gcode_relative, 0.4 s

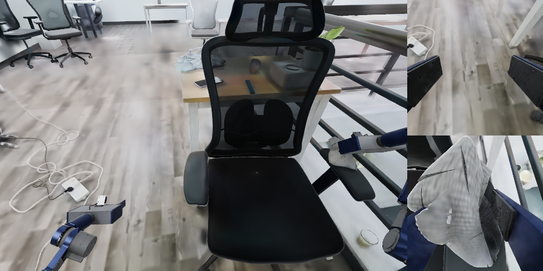R 656 -543 683, 59 2 -81, 5 -100 1, 44. L 570 386 463, 73 1 -68, 2 -100 1, 86. Base. Camera 112 -2 1210, 78 0 -63, 0 -100 0

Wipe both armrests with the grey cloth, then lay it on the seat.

T1 G91 G1 X-19.8 Y-1.4 Z0.4 A0.1 B-0.2 C-0.1 S0.0
